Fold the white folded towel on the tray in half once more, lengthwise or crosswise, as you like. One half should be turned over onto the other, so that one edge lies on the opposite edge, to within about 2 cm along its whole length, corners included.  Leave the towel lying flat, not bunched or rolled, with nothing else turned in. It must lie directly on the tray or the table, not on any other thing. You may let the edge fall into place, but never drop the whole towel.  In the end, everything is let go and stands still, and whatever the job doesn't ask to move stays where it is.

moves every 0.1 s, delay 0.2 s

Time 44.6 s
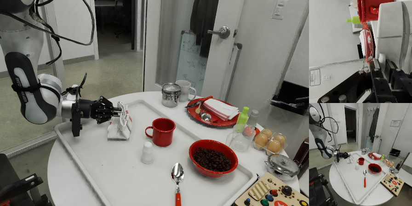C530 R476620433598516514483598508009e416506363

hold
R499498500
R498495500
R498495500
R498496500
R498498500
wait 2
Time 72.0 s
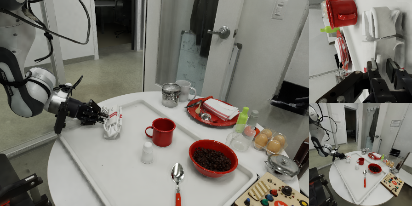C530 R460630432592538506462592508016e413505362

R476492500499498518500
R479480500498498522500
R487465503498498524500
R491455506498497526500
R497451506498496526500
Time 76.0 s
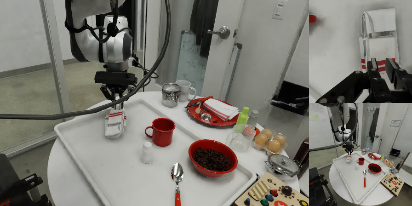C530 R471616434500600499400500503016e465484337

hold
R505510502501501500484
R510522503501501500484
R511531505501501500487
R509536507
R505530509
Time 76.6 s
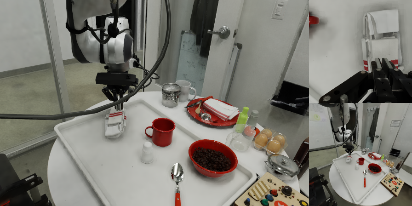C530 R473619433500600498400500504000e465486338

R504525509
R504520508
R505517508
R506517507
R506516506503499499500
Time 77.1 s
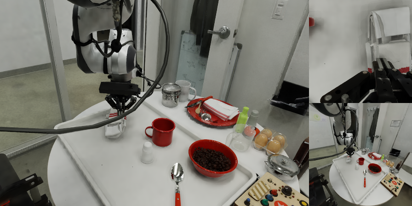C530 R474627434499600498400499505000e466492340

R507516506503499499500
R506515505
R505516505
R504516504
R504517504
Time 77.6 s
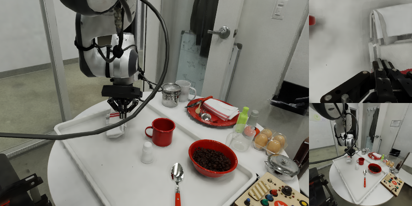C530 R476630434499600498400499505000e466495341

R502514504
R501512504
R501509504
R501507504
R502506504
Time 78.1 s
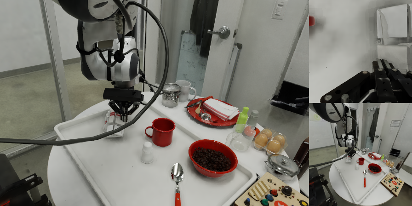C530 R477633434499600498400499505000e467497342

R501505503
R501504502
R501502501
hold
hold
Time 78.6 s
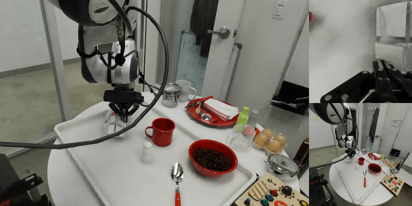C530 R477634435500600500400500503000e467498342

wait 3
R501477499
R503454500
R502455499
R500463494
R496477487496500501500
R492489484496500502500
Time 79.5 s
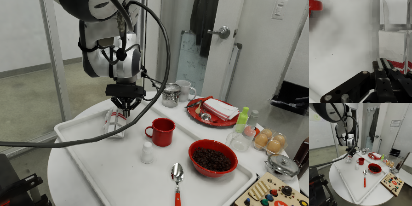C530 R480626439501600504400501504000e468495340

R490493484496500502500
R492494488497500502500
R496493492
R499494496
R501496499
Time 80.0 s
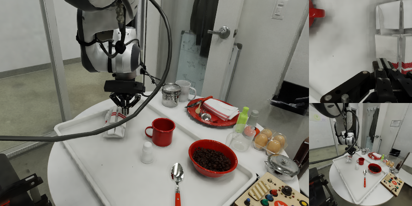C530 R478624436500600500400500504000e467492339

hold
R500501502
R500502502
R500502502
R500502502
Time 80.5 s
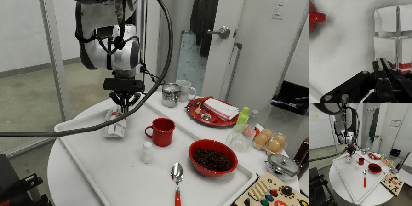C530 R478622435500600500400500504000e467490338

R500502502
R500502502
R500502502
R500502502
R500502502
R491483496500500500540
R481464489500500500540
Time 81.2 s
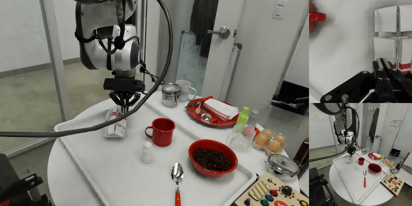C530 R478622435500600500400500504000e467489338

R473446482500500500540
R470432473499500499540
R480445473498501498540
R490463475498502497540
R497482480498503497540
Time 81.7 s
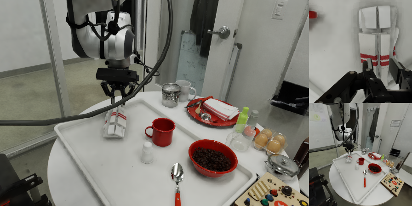C530 R469608434497600502400497502037e466481335

R499494485499503498539
R500498490499503498530
R501498493500503498521
R502496497500502498513
R503495499
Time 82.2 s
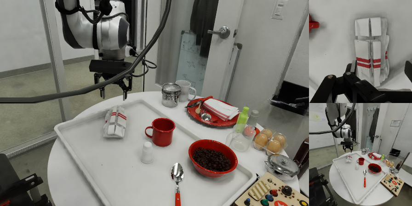C530 R468605429498600500400498503080e463474331

R503496500
R502498501
hold
R501502501
R501503501
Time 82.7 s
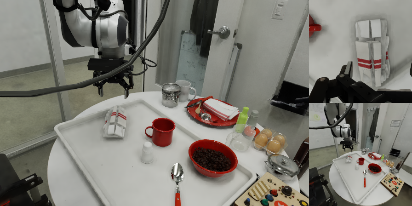C530 R468603428499600500400499504084e463473330

R501502501
R501502502
R500502502
R500502502
R499502502
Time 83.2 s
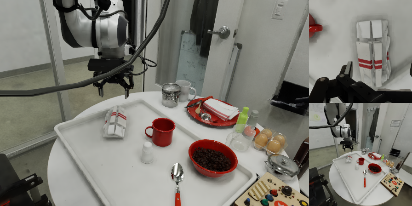C530 R469603428500600500400500504084e463473330

R499501502
R499501502
R499502502
R499502501
R499502501
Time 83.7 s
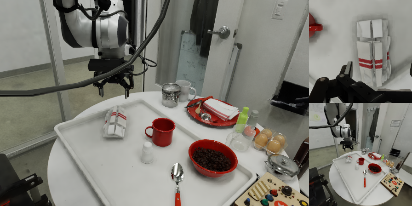C530 R469603428500600500400500504084e463473330

R499501501
hold
hold
hold
hold
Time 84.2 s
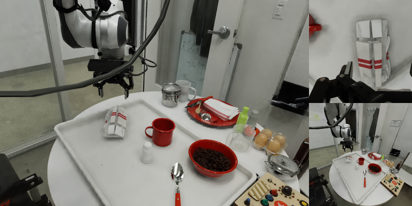C530 R468604428500600500400500504084e463473330

hold
hold
hold
hold
hold
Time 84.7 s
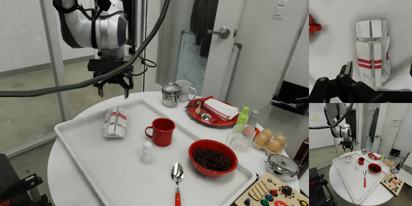C530 R468604428500600500400500504084e463473330

done
